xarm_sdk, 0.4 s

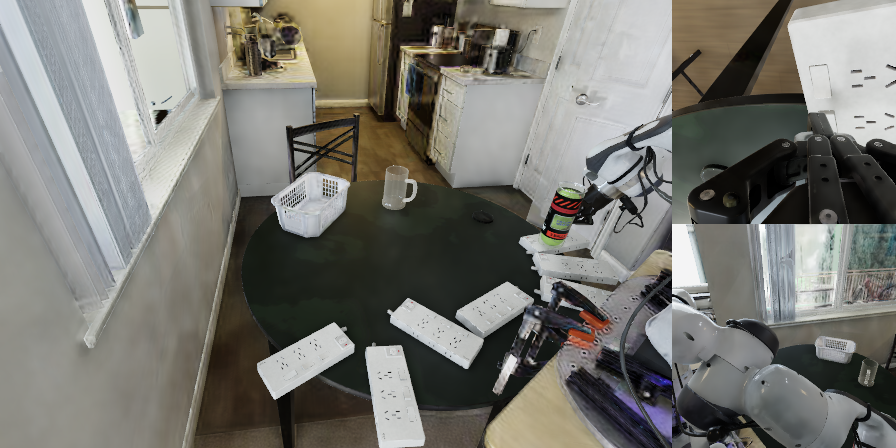R 407 -597 63, 39 12 -91, -77 58 -25, 0. Camera 56 644 738, 66 -51 -55, -60 -80 1
arm.set_servo_cartesian([406.8, -597.3, 62.6, -164.4, 18.6, -121.8])
arm.set_gripper_position(0)

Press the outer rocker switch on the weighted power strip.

arm.set_servo_cartesian([408.3, -600.3, 54.9, -163.8, 18.8, -122.4])
arm.set_gripper_position(1)
